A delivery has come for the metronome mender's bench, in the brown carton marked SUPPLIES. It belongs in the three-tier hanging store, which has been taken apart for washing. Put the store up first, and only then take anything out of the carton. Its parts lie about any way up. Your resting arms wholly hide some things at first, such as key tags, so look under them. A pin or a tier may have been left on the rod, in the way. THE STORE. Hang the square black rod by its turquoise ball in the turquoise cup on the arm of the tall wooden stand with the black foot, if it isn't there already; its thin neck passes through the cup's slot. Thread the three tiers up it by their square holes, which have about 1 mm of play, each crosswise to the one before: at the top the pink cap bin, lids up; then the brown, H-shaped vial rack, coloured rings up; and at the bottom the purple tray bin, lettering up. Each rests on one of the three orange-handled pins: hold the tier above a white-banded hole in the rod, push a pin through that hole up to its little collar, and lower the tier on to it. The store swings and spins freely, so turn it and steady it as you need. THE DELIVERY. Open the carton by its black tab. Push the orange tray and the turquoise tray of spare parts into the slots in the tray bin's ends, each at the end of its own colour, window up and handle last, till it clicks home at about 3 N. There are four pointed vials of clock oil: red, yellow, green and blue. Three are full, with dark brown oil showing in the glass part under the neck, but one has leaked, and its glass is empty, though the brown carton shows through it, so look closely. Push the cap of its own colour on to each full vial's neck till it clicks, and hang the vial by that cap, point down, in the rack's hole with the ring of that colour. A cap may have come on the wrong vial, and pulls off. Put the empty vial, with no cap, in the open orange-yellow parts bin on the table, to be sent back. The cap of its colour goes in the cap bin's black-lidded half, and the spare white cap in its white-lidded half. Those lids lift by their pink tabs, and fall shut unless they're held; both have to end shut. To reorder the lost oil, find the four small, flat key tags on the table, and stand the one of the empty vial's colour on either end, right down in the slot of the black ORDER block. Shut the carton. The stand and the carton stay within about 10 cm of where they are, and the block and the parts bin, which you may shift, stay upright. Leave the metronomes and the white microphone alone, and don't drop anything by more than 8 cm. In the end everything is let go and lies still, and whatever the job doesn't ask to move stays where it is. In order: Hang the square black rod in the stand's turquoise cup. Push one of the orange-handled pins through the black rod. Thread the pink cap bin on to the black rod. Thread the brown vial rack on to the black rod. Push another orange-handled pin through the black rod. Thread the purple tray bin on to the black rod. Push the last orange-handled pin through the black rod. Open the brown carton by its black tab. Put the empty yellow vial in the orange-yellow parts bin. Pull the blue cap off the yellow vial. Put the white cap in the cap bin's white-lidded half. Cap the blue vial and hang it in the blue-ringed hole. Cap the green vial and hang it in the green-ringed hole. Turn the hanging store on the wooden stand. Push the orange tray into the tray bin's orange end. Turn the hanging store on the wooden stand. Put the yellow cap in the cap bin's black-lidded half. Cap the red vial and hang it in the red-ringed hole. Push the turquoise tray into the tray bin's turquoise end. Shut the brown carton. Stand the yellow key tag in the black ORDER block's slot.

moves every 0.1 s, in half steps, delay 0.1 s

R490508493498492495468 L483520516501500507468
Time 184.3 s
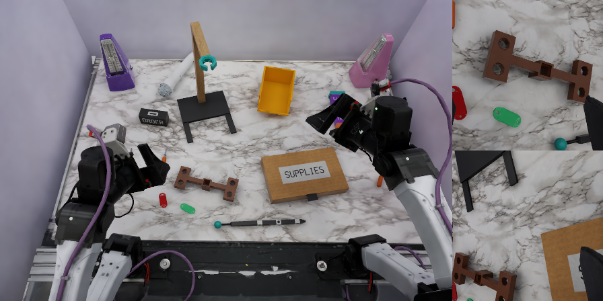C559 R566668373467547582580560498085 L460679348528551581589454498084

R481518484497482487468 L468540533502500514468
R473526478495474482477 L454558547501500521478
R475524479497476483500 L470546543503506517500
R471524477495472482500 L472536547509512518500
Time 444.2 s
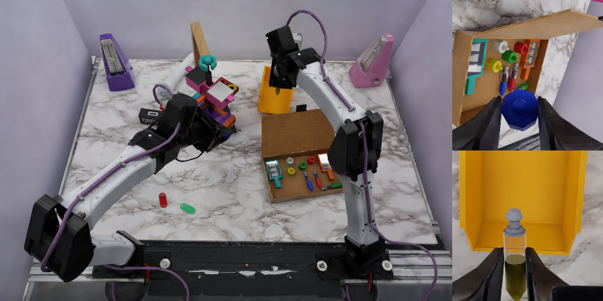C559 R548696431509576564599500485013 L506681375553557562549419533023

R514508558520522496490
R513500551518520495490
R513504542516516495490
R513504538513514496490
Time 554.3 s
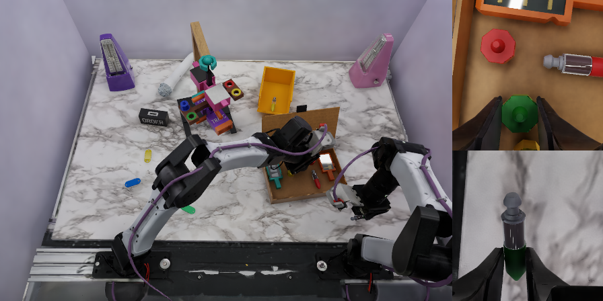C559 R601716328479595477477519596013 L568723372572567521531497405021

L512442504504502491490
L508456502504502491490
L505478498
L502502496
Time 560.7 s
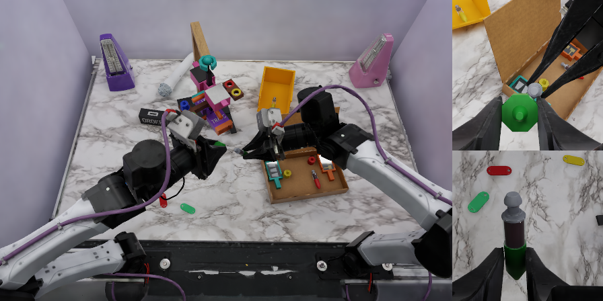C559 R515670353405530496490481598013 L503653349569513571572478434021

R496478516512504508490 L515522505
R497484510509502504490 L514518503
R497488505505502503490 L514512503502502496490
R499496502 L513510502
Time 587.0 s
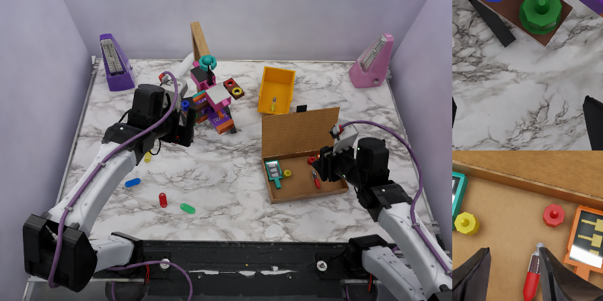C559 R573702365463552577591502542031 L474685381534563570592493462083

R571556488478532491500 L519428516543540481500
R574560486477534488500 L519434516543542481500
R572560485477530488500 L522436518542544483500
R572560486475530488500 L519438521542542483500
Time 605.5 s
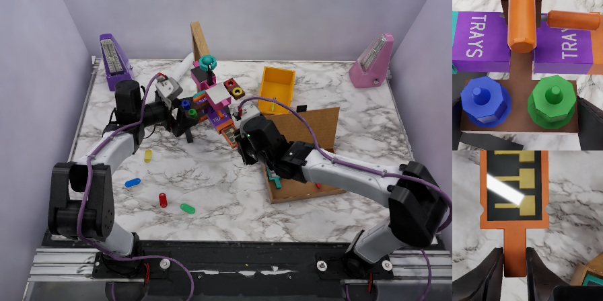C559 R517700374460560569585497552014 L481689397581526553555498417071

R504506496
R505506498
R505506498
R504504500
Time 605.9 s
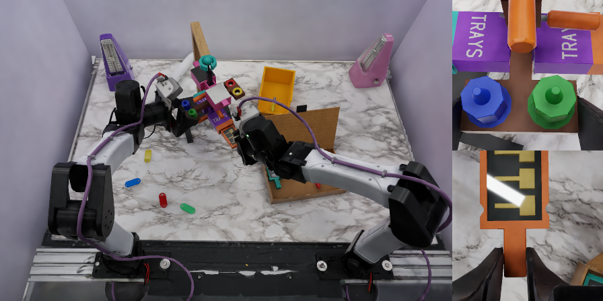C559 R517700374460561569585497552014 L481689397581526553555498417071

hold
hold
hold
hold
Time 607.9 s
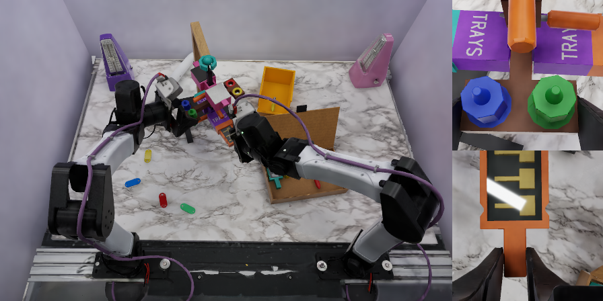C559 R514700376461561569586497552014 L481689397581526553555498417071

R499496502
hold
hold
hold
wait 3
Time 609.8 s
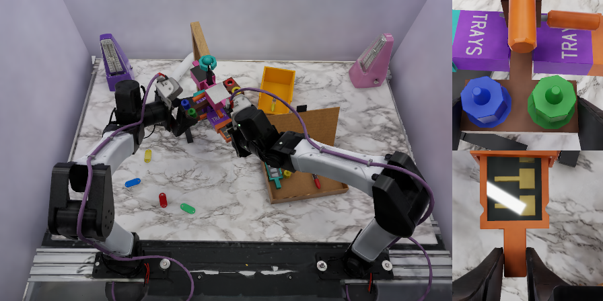C559 R512700380460562568585497553014 L480689398580526554556500417071

R491498518
R494498513
R494498508
R495498506
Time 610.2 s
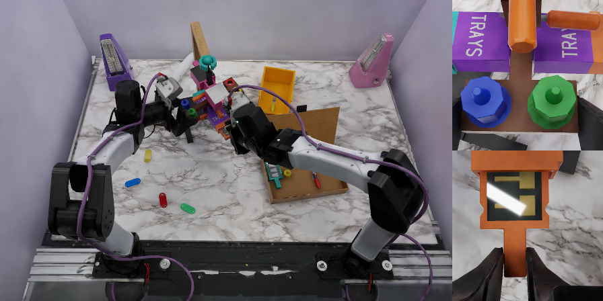C559 R512700382461562568585497552014 L480689398580526554556500417071

R495496506
R494496508
R495496506
R495496506
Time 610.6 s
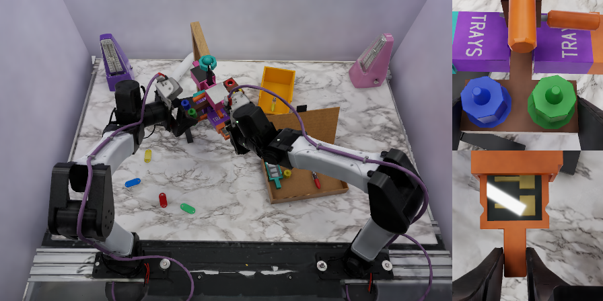C559 R512700382461562568585497552014 L480689398581526553556499417071

R497496505
R497496505
R498496504
R498496504
R498496504
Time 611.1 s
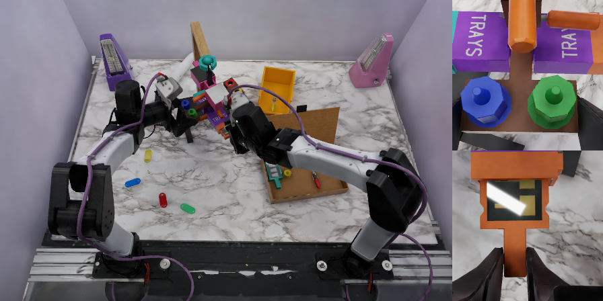C559 R511700382461562568585497552014 L481689398581526553556498417071

R499496502
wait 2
R499498502500500500515
R499498502500500500515
R499498502500500500514
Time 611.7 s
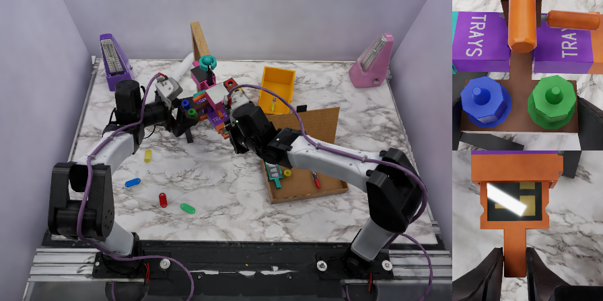C559 R511700383460561569585497552020 L481689397581526553555498417071

R507510495
R512520488493500492500 L496500504
R512522488493500492500 L496500504
R512522488493500492500 L496500504
R512522488493500492500 L496500504
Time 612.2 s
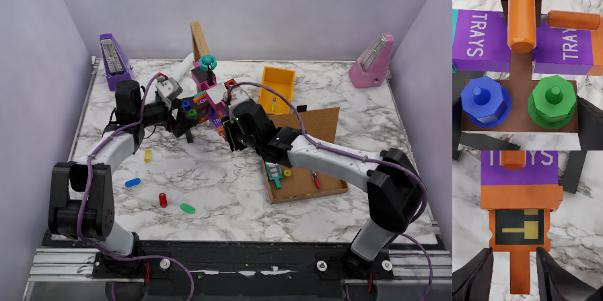C559 R509697384458558570585498552027 L481689397582525552554497416071

R512520490494500495500 L496500504
R509518491509500504500 L497500505
R508514493526500515500 L497500505
R508510493539502524500 L496500504
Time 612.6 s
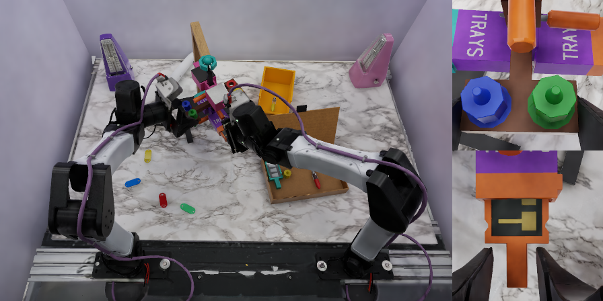C559 R511702383460560569585497552027 L481689397582525552554497416071

R501476503554504536500 L498500504
R482436518566502546500 L498500504
R472418524570500553500 L498500504
R474416525556500544500 L498500504
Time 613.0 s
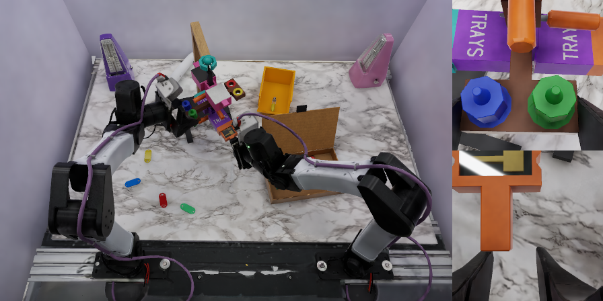C559 R515712380457548576585495552027 L481689397581525552555498416071

R478420522541502534500
R480434517528502525500
R487456507517502515500
R493474501511500510500
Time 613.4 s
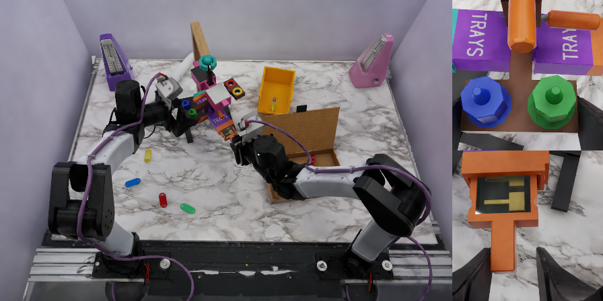C559 R513704383452528583586497551027 L481689397581526553555498417071

R494482499508500506500
R496488498506500505500
R499492497
hold
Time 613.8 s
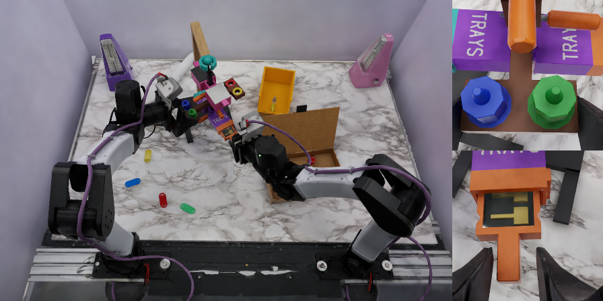C559 R512702383451523584586498551027 L481689398581526553555498417071

hold
hold
hold
R492492512499498502500
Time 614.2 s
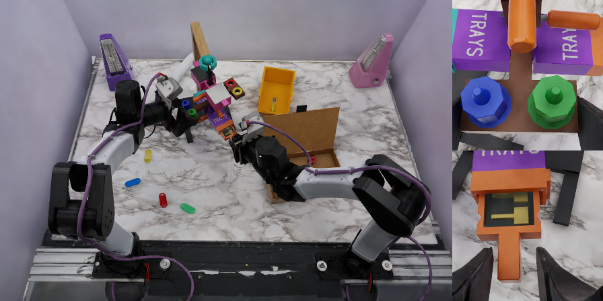C559 R512701383451522584586498550027 L481689398581526553555498417071

R486484524
R483486530
R478490531497496501500
R479498530
R480504530496496498500
R479502530497496496500
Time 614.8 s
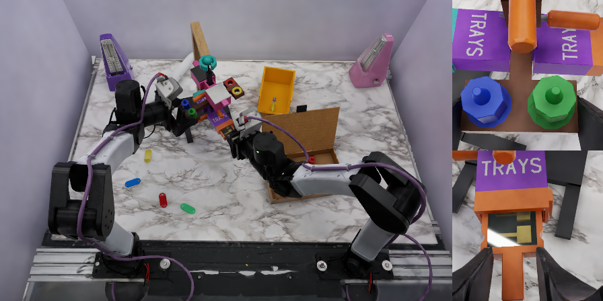C559 R510700386451521585586499550027 L480689398580526554556500417071

R478498531496494498500 L503500495
R483498525496494498500 L504500493
R484498523 L504500493
R484500523 L504500493
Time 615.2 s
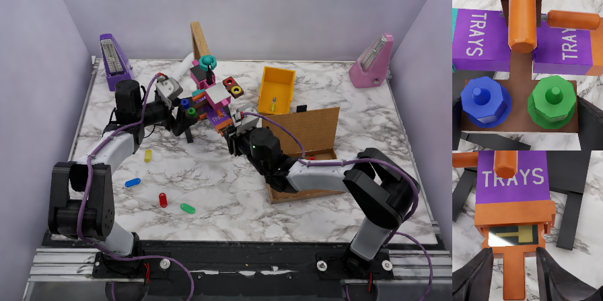C559 R508700389451521584586499551027 L480689398580526554556501417071

R484500523 L504500493
R483504521498498499500 L504500493
R483510516 L504500493
R485508513 L503500495
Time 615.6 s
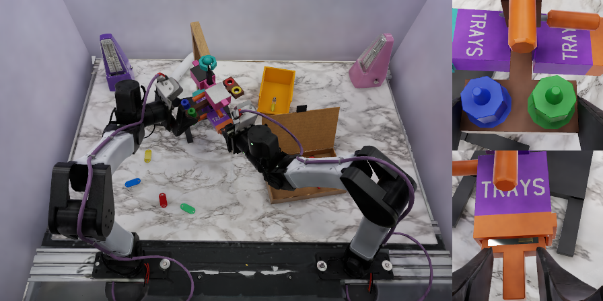C559 R507700391451522584586498551028 L480689398580526554556500417071

R487502513 L502500496
R488490514
R488484514
R488484514
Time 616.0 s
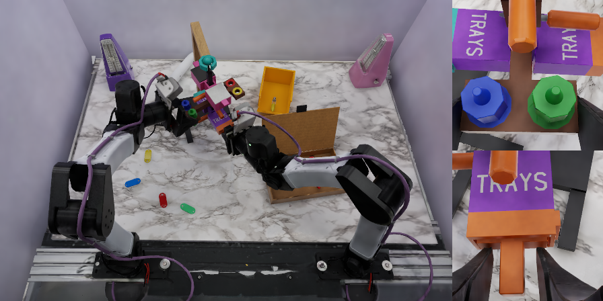C559 R507703391451524584586498551028 L481689398581526553555498417071

R487484513
R488484512
R490484511
R492484507
R493484505 L502500496
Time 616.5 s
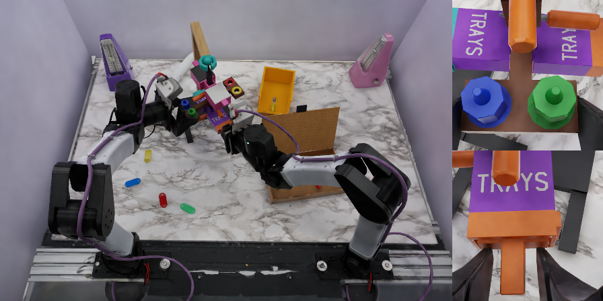C559 R506703392451525584586497551028 L480689398580526554556500417071

R494484504 L502500496
R495486502 L503500495
R497490501 L504500496
R497490501 L503500495
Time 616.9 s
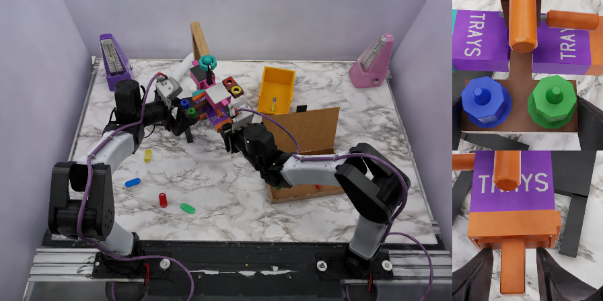C559 R506702392451524584586498551028 L480689398580526554556500417070

R497490501 L504500496
R497490501 L504500496
R497490501 L504502496
R497490501 L503500495
R497492501 L503500495
R497492501 L503500495
R497492501 L503502495
R497492501 L504502496
R497494501 L504500496
R497494501 L503502495
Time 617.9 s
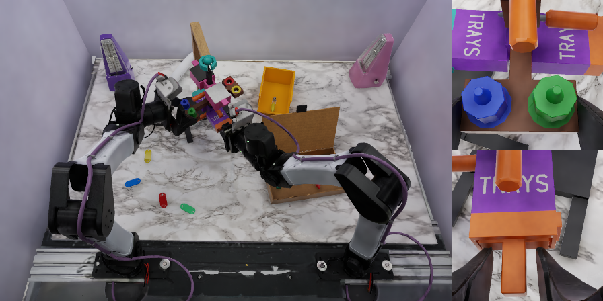C559 R505702392450524583586498552028 L480689398580526554556499417070

R497494501 L503502495
R512494477503502504513 L508506484498488499490
R523492453504504506513 L512510472498472499490
R536494437502504505509 L514512467498458499490
R547498427500506504500 L513512469499450502490
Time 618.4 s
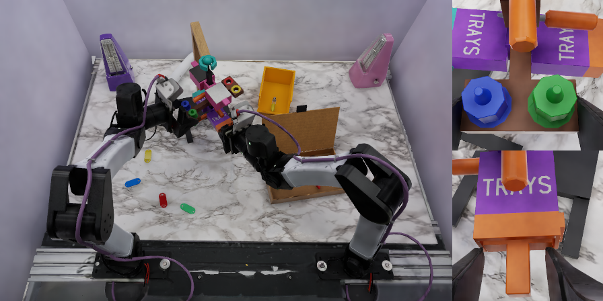C559 R506701390450522584585499552040 L481688396577525558561497421070

R558504424497506501500 L509512487504448506490
R570520421494506499500 L501514498504446509490
R571536430490506493500 L488514510507452513490
R570554423486502488500 L479516516512452517490
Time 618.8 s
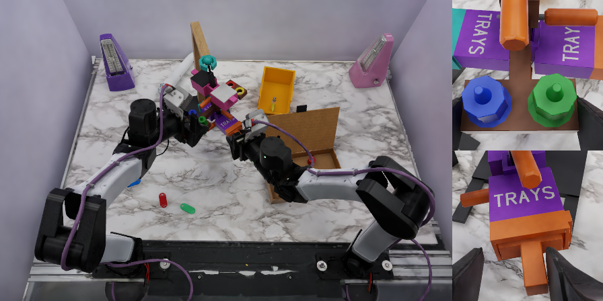C559 R513695383451513586587502550040 L487688389568525569573489432070

R568566418482500482500 L474516521513452520490
R568576413480498481500 L473516518513452520490
R567574424479500479500 L470516516511458519490
R551572456480502477500 L473514513510452521490
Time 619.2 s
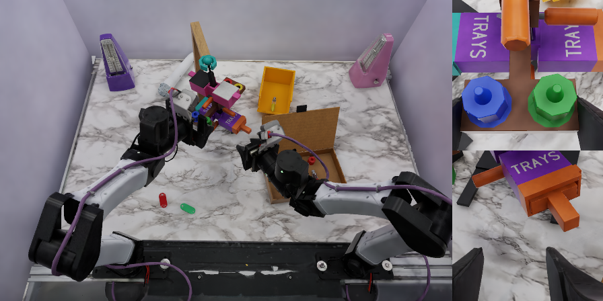C559 R520692374449510585586504551040 L490688389557525578582490443070

R534574477482500473500 L478512513508444520490
R526584484480500472500 L483514512505436521490
R526586484479502470500 L481514511505434522490
R525586481478502471500 L480512513504434524490
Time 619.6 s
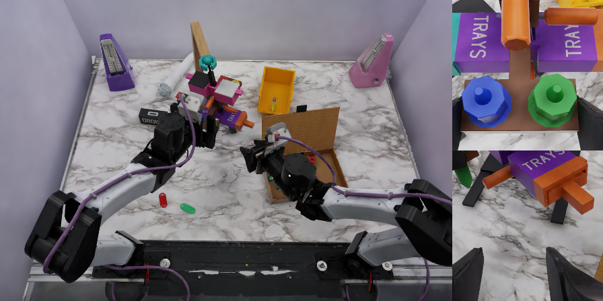C559 R521690372448508585585505552040 L493688389542526587591490459070

R527586482478502471500 L478512513503436526490
R528584485480502472500 L471512513503446526490
R528582485480502472500 L470510512504452524490
R526578484482502473500 L469506509505456522490
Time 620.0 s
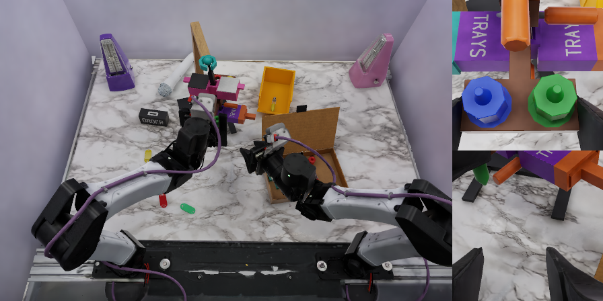C559 R521692371447510584585504553040 L496688389522527594598491480070

R525574486483502476500 L473504509505454521490
R521562488486502479500 L473502509505458521490
R513542491489502486500 L469502509505464521490
R509524496494502490500 L463502506505472521490
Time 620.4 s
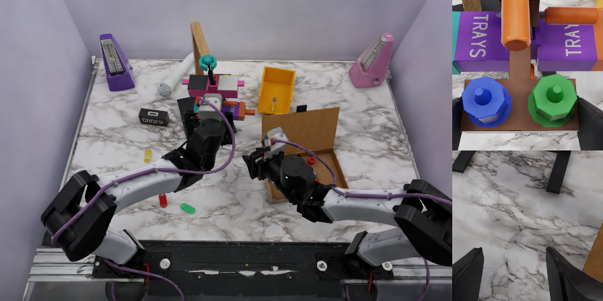C559 R523699370448519583585500553040 L498688390509527596599492492070

R505512498 L462502505505478521490
R504506502 L463502506504480520490
L464502505504482520490
R501498503 L466502505505482518490
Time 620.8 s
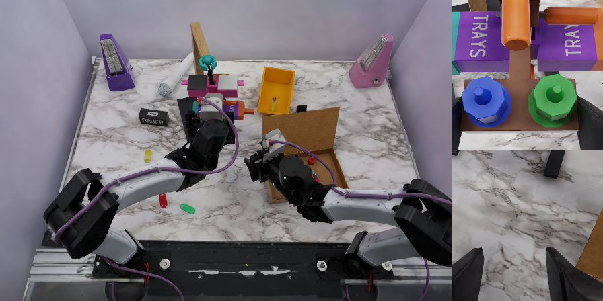C559 R524702369449524583585498552040 L498688390506527596600493495070

R499496502 L467500504504484515490
R499494502 L471500504503486513490
R499494502 L479500503503488508490
R499494502 L481498502503490504490
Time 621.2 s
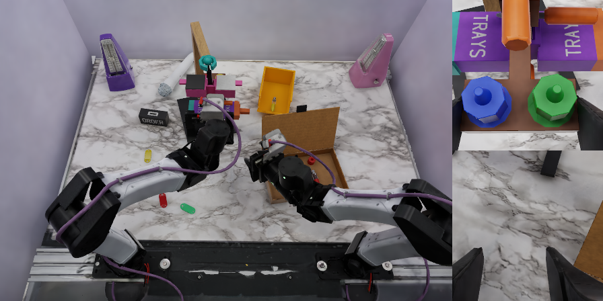C559 R525702369450524583586498552040 L496689390502526597600499498070

R499494502 L484498501501492503490
R497494501 L486498502502492501490
R497494501 L488498501503494499490
R497494501 L488498501503494499490
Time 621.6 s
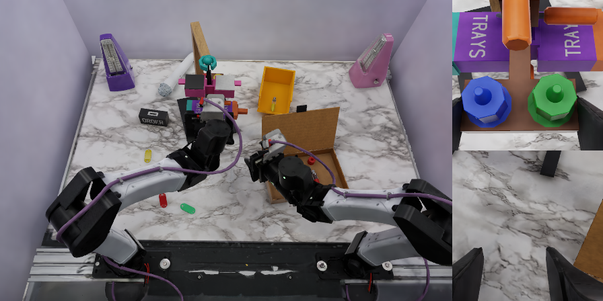C559 R525702369450524584586498551040 L495689390500526597600501500070

R499494502 L493498501
R497494501 L495498502
R497494501 L495498502
R497494501
